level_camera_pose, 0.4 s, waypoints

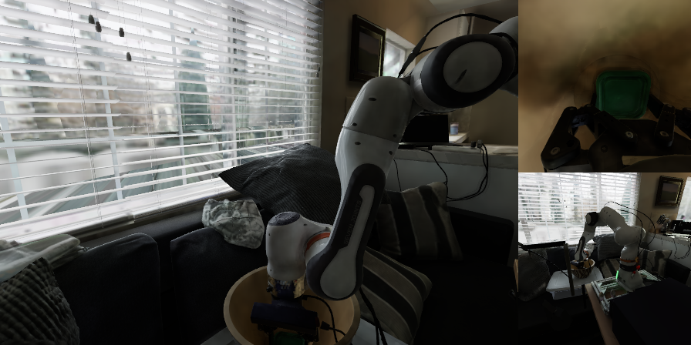R 61 552 522, 2 100 1, -96 2 28, 82. Camera 376, 0 20 98, 100 2 0
R515638381502600501404502528082

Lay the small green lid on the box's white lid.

R515638380504600498404504528042
